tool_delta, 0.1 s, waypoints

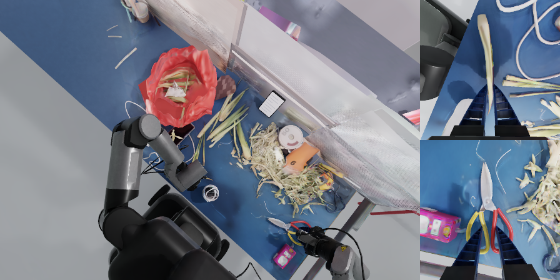R 427 1199 -263, -30 94 15, 44 -1 90, 31. L -68 1199 -6, 0 100 0, 9 0 100, 13. Camera 1230, 1 99 14, 100 -1 0

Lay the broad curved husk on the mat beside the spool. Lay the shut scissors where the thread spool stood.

R494498511500500501513 L501500512501500498516
